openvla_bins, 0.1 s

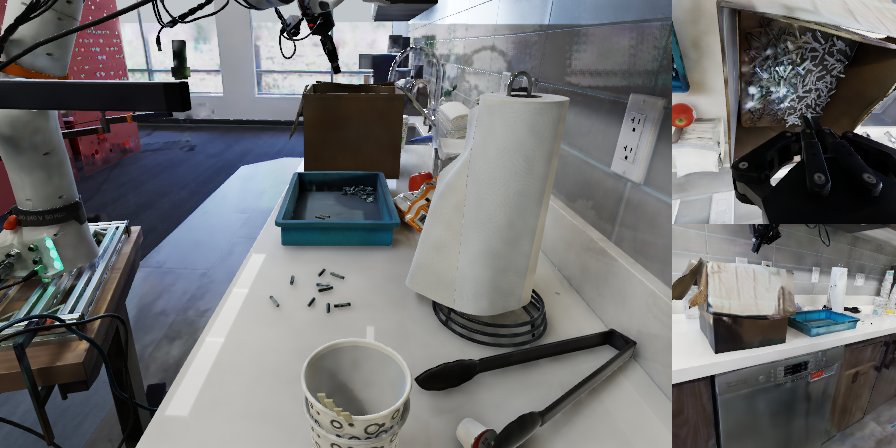R 2 -467 1252, 33 73 60, -16 -59 79, 5. Camera 380, 0 -92 -39

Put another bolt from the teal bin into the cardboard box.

128 128 128 128 128 128 1
